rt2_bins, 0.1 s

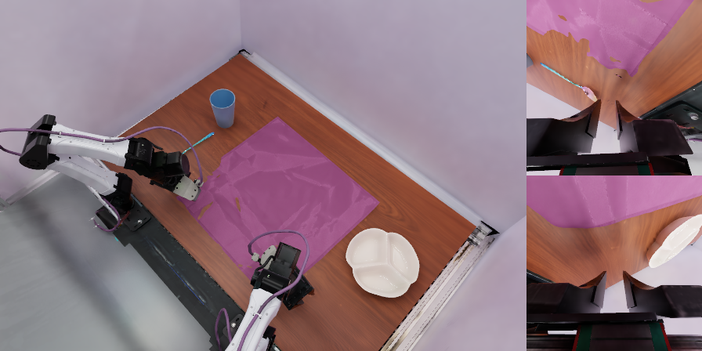R 184 -307 75, 42 -9 -90, 90 -13 43, 32. L 158 249 63, 36 6 -93, -89 -29 -36, 26. Camera -99 -430 1192, 36 36 -86, 71 -71 0

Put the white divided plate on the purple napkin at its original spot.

0 137 121 129 128 127 128 159 131 131 128 126 130 137 178
